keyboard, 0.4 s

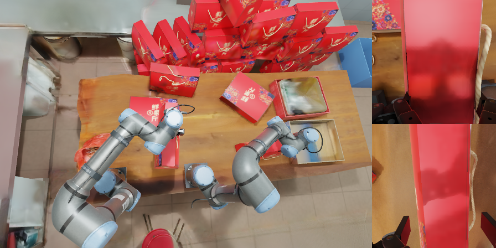R 781 1222 202, 0 100 0, 19 0 -98, 88. L 55 1075 221, -1 100 0, 100 1 -4, 70. Camera 1515, 13 96 25, 99 -13 0

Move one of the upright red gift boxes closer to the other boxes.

L> d67 f2 w76 q1 x40
